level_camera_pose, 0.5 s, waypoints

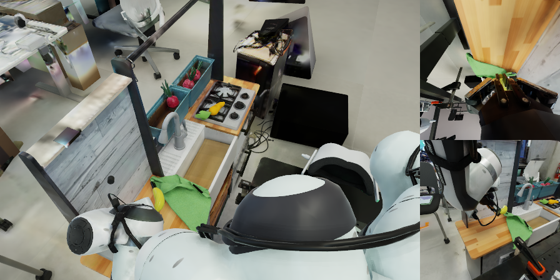R -174 788 396, 22 82 53, -92 -1 39, 13. Camera 914, 0 74 67, 100 0 0
R457697349522582553408499539013

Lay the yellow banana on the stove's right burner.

R485693401507590542401500516000
